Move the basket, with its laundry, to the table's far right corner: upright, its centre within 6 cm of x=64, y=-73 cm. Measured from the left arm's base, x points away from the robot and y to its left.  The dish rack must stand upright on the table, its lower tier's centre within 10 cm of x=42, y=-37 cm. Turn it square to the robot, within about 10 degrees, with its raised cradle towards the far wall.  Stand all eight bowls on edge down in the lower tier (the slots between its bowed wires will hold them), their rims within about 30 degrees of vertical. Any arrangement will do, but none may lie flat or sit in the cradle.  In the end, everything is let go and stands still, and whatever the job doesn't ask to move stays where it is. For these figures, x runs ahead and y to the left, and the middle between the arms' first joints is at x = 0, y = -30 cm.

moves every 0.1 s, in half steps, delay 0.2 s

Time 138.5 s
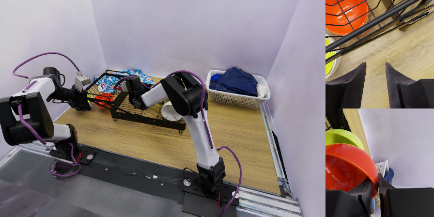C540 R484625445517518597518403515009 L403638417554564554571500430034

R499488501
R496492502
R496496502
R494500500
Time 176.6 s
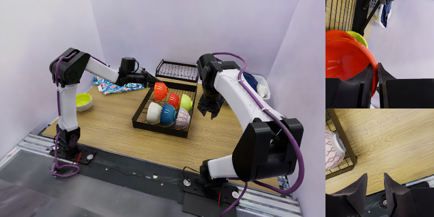C540 R543618378530585544582500443029 L496624450591527532521404521008

L512500487536508478493
L512504489534506480493
L514512491526504486493
L517520493522504490493
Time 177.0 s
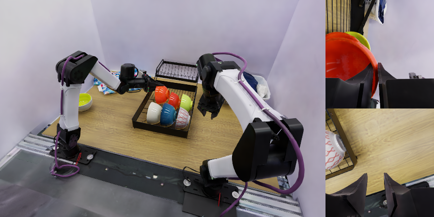C540 R543618378530585544582500443029 L497628448594516530513401510008

L514518496517502493493
L510516498514500496493
L499514507511498497493
L490514515510496498493
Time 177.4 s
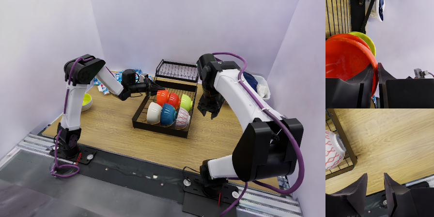C540 R543618378530585544582500443029 L499633446595510529509401505008

L484512518508496500493
L482516514506496503493
L478520515503496505493
L475522516502496507493
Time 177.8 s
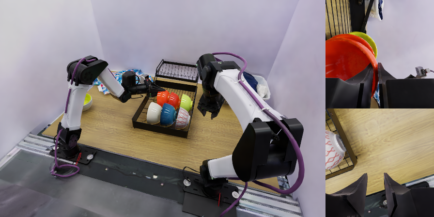C540 R543618378530585544582500443029 L499634446596507528507400502008

L471522517503496511493
L469522520504494517493
L478524513506496524493
L489522503507496528493
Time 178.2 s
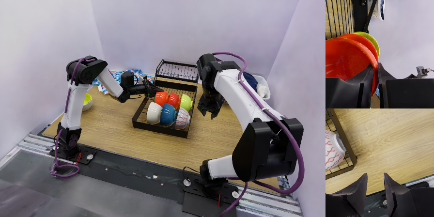C540 R543618378530585544582500443029 L497635447596508528508400502008

L492520503504496525493
L499514504504496525493
L504508504507496522493
L510504504507496522493
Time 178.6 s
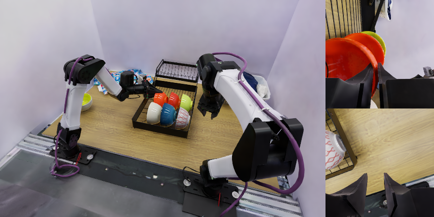C540 R543618378530585544582500443029 L495637447595515528516401499008

L510500504508496521493
L511496502508498521493
L509496502507498517493
L507498504505498512493
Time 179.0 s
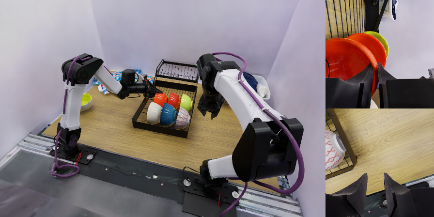C540 R543618378530585544582500443029 L496638447594520528521402498008

L504498504505496510493
L503496505505496510493
L503496505505496510493
L503498505503496508493
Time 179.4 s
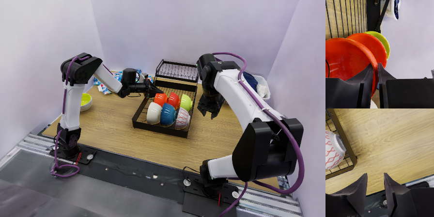C540 R543618378530585544582500443029 L497638446593522528524403497008

L502498504505496507493
L500498506
L499498504
L499498504
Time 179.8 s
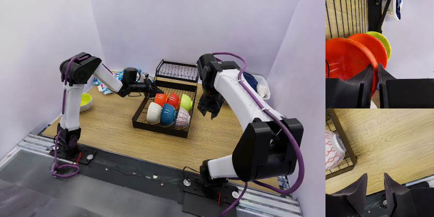C540 R543618378530585544582500443029 L497638446593524529527404496008

L497498506
L497498506
L497498506
L499498504
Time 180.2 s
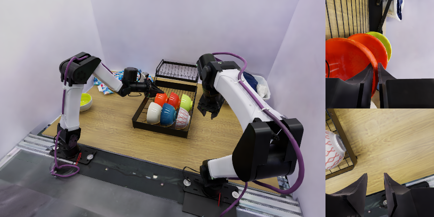C540 R543618378530585544582500443029 L497638446592525529528404495008

L499498504
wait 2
L500498503500500500522
L501498501500500500522
L500498500500500500520
L501496496
L501496496
L501496496
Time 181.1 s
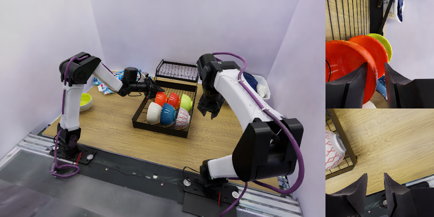C540 R543618378530585544582500443029 L497638447592526531529404495029

L501496496
L489494501
L476490503
L449482509
L423472517
L433476512
L443466500
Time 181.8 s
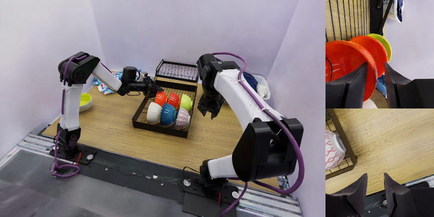C540 R543618378530585544582500443029 L495636449592525531528404495029

L462458488496506502500
L457456483491502508500
L447448485488496513500
L422468497483482522500
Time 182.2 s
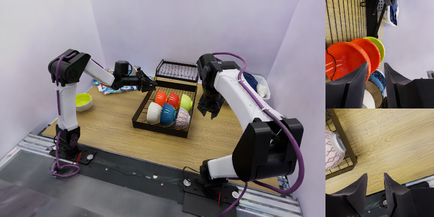C540 R543618378530585544582500443029 L486629452591524533528404494029

L407490503478472528500
L398516506474466536500
L393538506468462539500
L391548505466460542500
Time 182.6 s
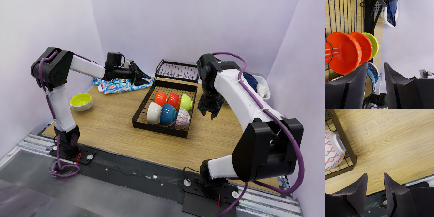C540 R543618378530585544582500443029 L477619451587531538534406500029

L390546506467460543500
L388538505468460541505
L388532505470460543505
L385532502470458543500
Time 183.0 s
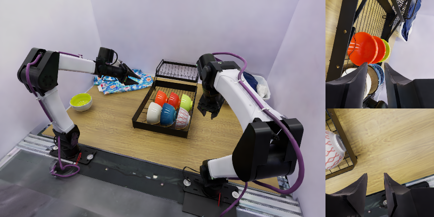C540 R543618378530585544582500443029 L462622453572550548548414518030

L385534499468458541500
L384536495468458541500
L382536494468458541500
L382532494468458541500
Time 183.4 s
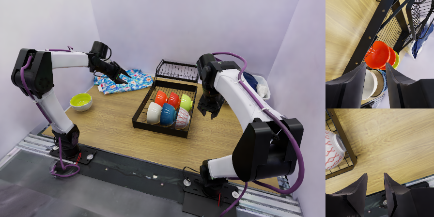C540 R543618378530585544582500443029 L447622455552566554556426537034

L382530494470458543500
L381530493468458541500
L379534491467458543500
L379542491466456542500
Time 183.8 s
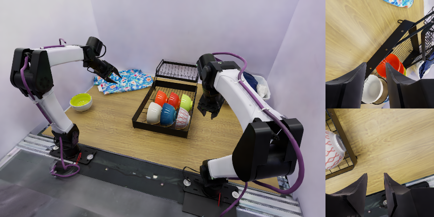C540 R543618378530585544582500443029 L432622456530579554559440554034

L379548489463456542500
L379548489463454542500
L377542487463452542500
L377538487463452542500
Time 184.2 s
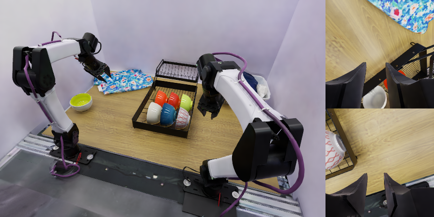C540 R543618378530585544582500443029 L417623457506587550557456569034

L377536484464452540500
L377536482463450542500
L378534480466452542500
L408530480471462533500
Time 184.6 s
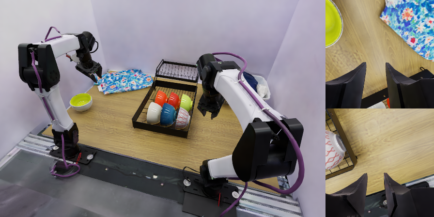C540 R543618378530585544582500443029 L402624459482590539549474583034

L416534476473466530500
L425536476475468528500
L429536480477470525500
L441544482479474521500
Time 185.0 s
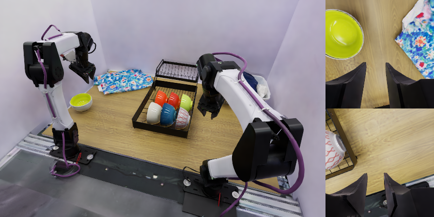C540 R543618378530585544582500443029 L391626459466590527538487592034

L455548481483480517500
L466546481485484514500
L472546480487486512500
L473550482487486512500
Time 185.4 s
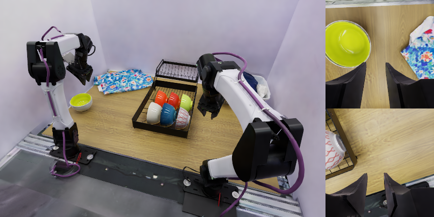C540 R543618378530585544582500443029 L385628459458589520532494595034

L475552483486488509500
L476554484486488509500
L478556486488490508500
L479550484488490508500
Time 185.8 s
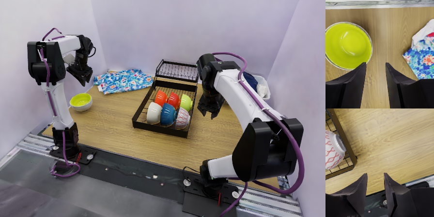C540 R543618378530585544582500443029 L384630459456588519530495595034

L479544484489490509500
L478538486489490509500
L479536484489490509500
L479536481488490508500
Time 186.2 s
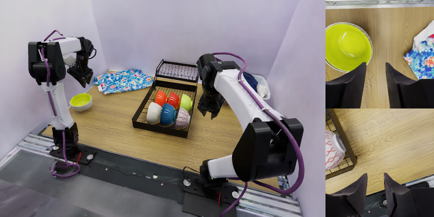C540 R543618378530585544582500443029 L384633459456588518530495595034

L479536481488490508500
L482532484489492506500
L487520488493494505500
L493506493
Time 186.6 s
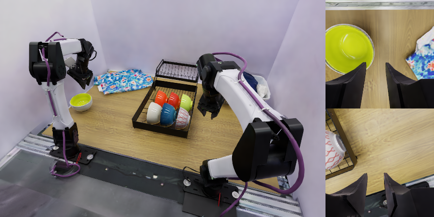C540 R543618378530585544582500443029 L383635458454588515528498596034

L497496497
L500496500
L501496499
L501496499
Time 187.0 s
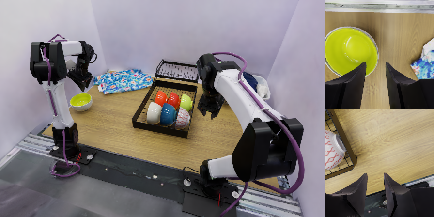C540 R543618378530585544582500443029 L381638457452587512526501597034

L503496500
L503496500
L503496500
L501496499
L501496499
L501496499
L501496499
L501496499
hold
hold
L501496501
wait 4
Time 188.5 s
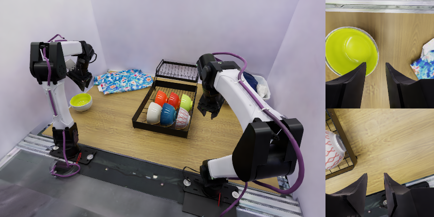C540 R543618378530585544582500443029 L381637457452587512526501597034

L500512500
L500526500497502500500
L499550499
L497570500
L499578501
L497578506
L500558521
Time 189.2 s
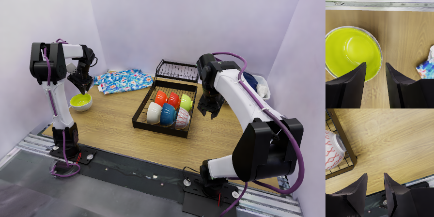C540 R543618378530585544582500443029 L381644454452587510526503597034

L502542534
L504524538
L505518537
L506506538
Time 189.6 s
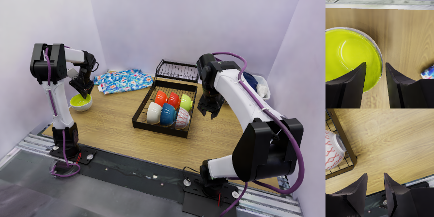C540 R543618378530585544582500443029 L381650455452587511526501597034

L508496536
L509494526
L510494519
L509490516494500500500
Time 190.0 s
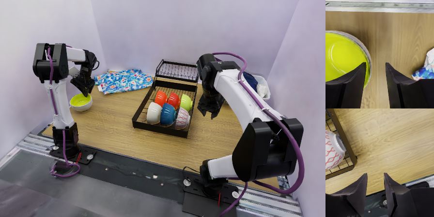C540 R543618378530585544582500443029 L381649460452587514526499597034

L508484518
L506490508
L504498498
L502506491
